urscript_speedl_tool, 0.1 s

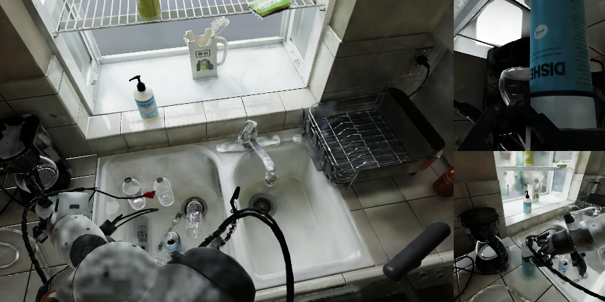R -490 752 354, -66 55 51, -61 1 -80, 62. Camera 885, 0 80 60, 100 1 0

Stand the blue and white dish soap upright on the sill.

speedl(in_tool([-0.089, -0.004, -0.060, 0.00, 0.00, 0.00]), a=5)
rq_move(124)
